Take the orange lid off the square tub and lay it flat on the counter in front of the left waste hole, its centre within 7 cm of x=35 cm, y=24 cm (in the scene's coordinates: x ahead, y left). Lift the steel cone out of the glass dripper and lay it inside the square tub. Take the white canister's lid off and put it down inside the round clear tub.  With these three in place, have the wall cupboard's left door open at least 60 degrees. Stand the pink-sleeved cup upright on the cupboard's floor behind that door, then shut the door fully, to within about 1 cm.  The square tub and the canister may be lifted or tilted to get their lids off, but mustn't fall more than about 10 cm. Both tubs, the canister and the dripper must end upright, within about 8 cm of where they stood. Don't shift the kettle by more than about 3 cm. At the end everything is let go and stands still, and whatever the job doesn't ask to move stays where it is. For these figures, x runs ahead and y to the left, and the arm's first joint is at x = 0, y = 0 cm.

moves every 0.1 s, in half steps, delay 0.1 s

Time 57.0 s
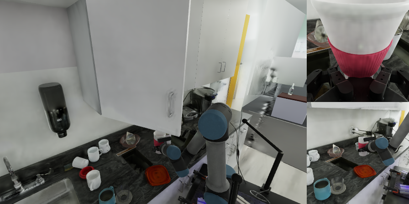C521 R513680486474550583596500530073

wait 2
R498484498
R496466496
R491430491
R487400489
R484362484500496500490
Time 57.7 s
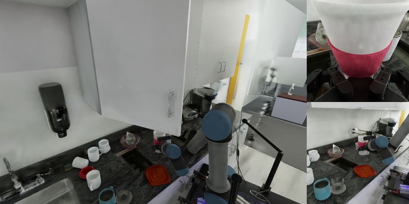C521 R512675485474550583596500529073

R482332482
R482306480500494500490
R482288478500494500490
R486278478500492500490
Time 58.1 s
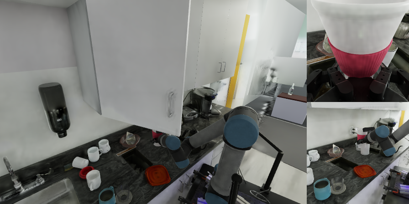C521 R509659484473550582595500531073

R488272479500492500490
R494270479500492500490
R496268481500492500490
R500268482500490500490
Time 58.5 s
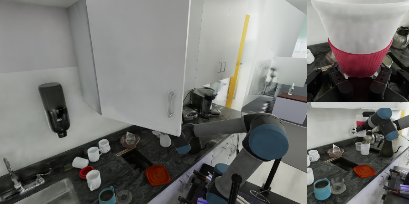C521 R507629481470550582594500534073

R504268484500490500490
R506270485500490500490
R507270487500490500490
R505270492500490500490
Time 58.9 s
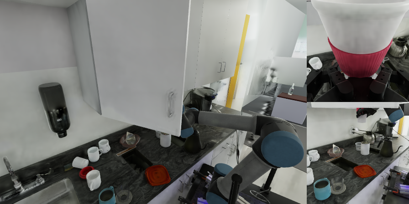C521 R507601480467550580593500538073

R500272496500488500490
R476290522500488500490
R453308545500488500490
R421356578498488498490
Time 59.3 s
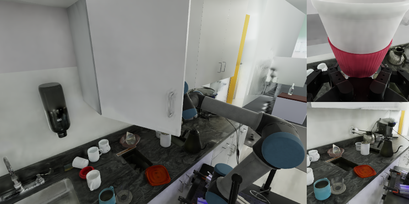C521 R505575480463549579591500542073

R397398604498488498490
R381444622498490498490
R369476633500490498490
R369498635500492500490
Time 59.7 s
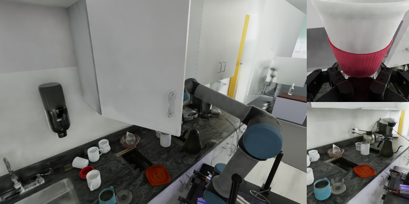C521 R493563493460550577589500546073

R369508633500492500490
R385516617500494500490
R401522602
R430534573
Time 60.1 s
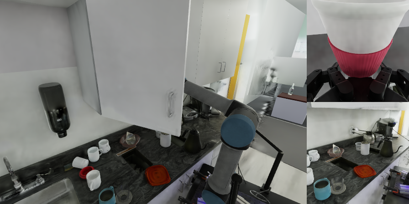C521 R478564507458550576587500549073

R455544548
R475546528
R488544515
R495534508
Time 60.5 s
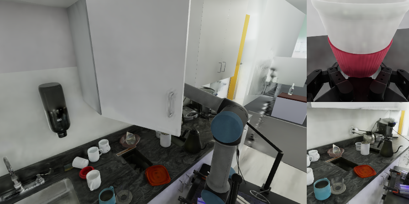C521 R473568513457550575587500549073

R497524506
R500516504500498500514
R500510504500498500512
R500508502500498500512
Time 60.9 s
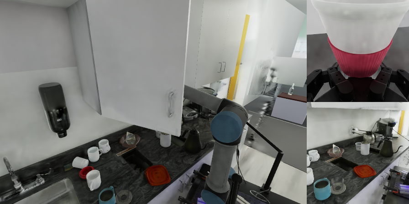C521 R472570513457550575587500549073

R502506502500498498512
R502504500500500498512
hold
hold
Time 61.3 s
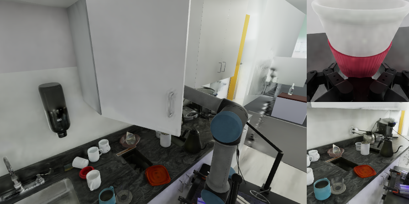C521 R472571513457550575587500550085

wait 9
R510496485
R519494468
R534492441
R549490419
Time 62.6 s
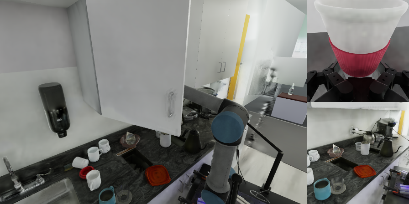C521 R474570511457550575587500550085

R569492397498500500492
R589494379498502500492
R615502363498504500477
R634508353500506500477
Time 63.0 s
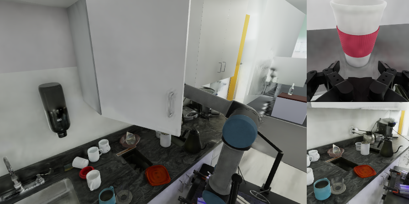C521 R482569498457550575587500549080

R649514347500506500467
R657518343500506500470
R660522338500504500466
R660526336498502498472
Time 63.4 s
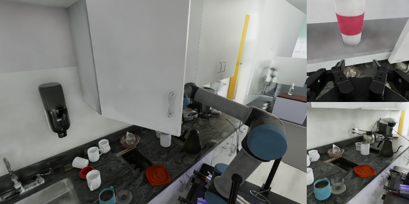C521 R500570480459550576588500547053

R654532331498498498470
R651536329498494498476
R645542326496490498474
R641548324496486498479
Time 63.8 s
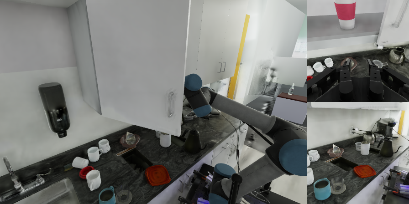C521 R518573459458551576588500548026

R633548319496482498474
R630546314496476496478
R615534307496464496484
R603522300495454493487
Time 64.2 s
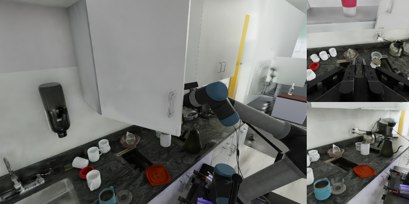C521 R534578436453552571583500555005

R582504291495440493500
R567490284495430493500
R535480280496430496500
R507474280498434498500
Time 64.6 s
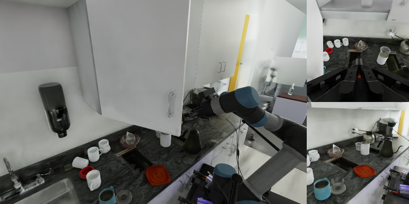C521 R543578411438555556567500574001

R464480301502458502499
R430486324505480507499
R406496380507512507499
R393506429507538507499
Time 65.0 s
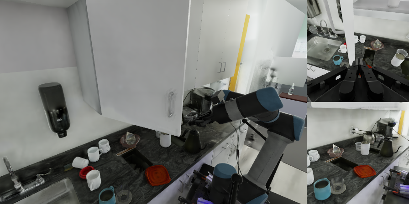C521 R539576388429554545554500584001

R388514472507556507499
R389518501505566507499
R398518514506564505499
R409518521504560504499
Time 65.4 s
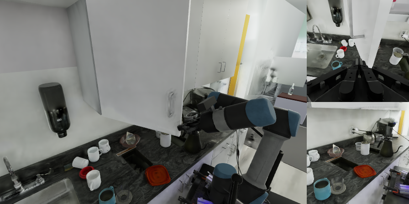C521 R526578385441552562572500569001

R434512517504542502499
R457508512502528502499
R475506507502516500499
R485504505500508500499
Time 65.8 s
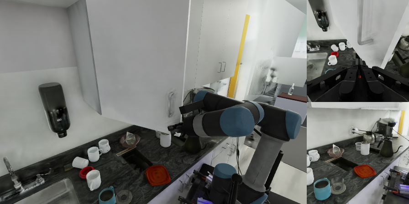C521 R519579387451550571583500556001

R492502501
R496502502
hold
hold
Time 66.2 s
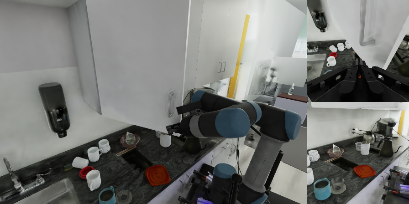C521 R518579387453550572584500555001

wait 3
R505500509
R510500519
R515500530
R520500538500502500499
R523500545
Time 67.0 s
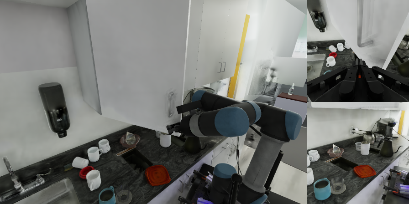C521 R519579389453550572584500555001

R527500551502504500499
R530500561502508500499
R533502570502510500499
R537502586500512500499
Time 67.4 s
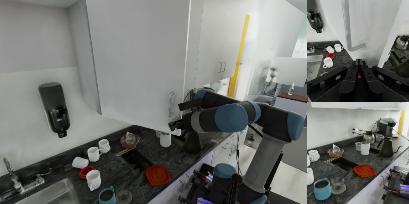C521 R522579396454550573585500553001

R540502599500514500499
R541502611500516500499
R542502621500518500499
R539502627500518500499
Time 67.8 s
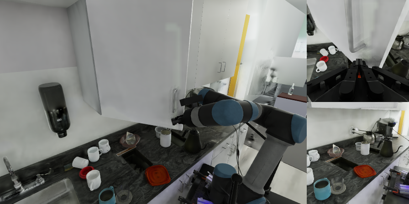C521 R526579408459550576588500548001

R536502632500518500499
R530502634500516500499
R526502635500516500499
R520500637502516500499
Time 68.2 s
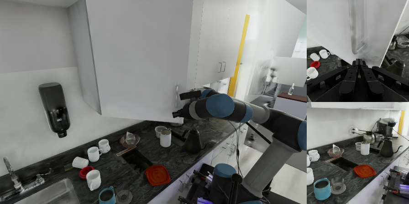C521 R530579423465551579591500541001

R516500638502516500499
R510500640502514500499
R506502639502514500499
R498502639500514500499
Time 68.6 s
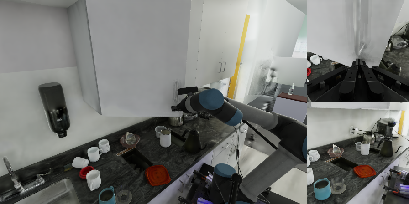C521 R531579440470550581594500535001

R494502638500512500499
R488502637500510500499
R482500637500506500499
R476502636
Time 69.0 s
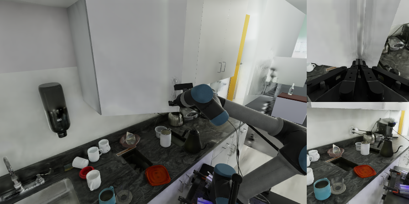C521 R530579456474551582595500530001

R472502636
R466502635
R460502635
R454502632
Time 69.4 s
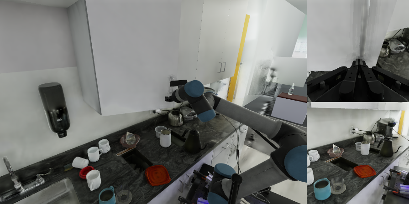C521 R526579472474551582595500530001

R450502630
R449500619
R448500611
R452500598
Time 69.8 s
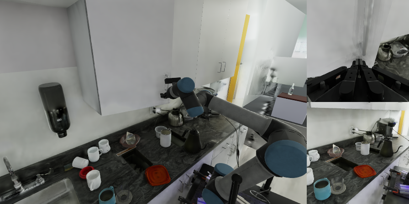C521 R520579487474551582595500530001

R453500588502498500499
R458498574
R461498564
R466498553
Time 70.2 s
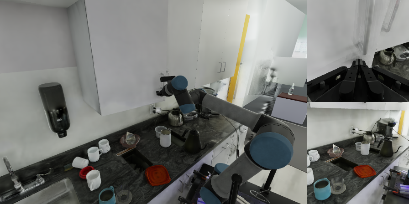C521 R515579497474550582595500530001

R471498545
R476498536
R479498530
R481498524
